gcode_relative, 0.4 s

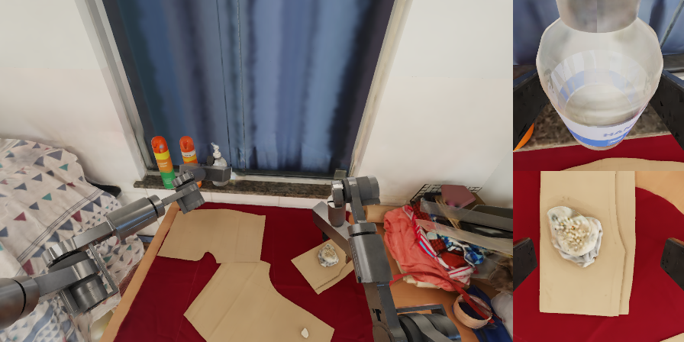R 554 -269 114, 15 -22 -96, -84 -54 -1, 94. L 866 162 222, 85 -18 -50, -20 -98 1, 68. Base. Camera 55 -2 829, 79 0 -61, 0 -100 -1

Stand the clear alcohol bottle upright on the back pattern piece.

T2 G91 G1 X-30.5 Y10.5 Z22.9 A0.5 B-0.1 C-0.2 S59.2
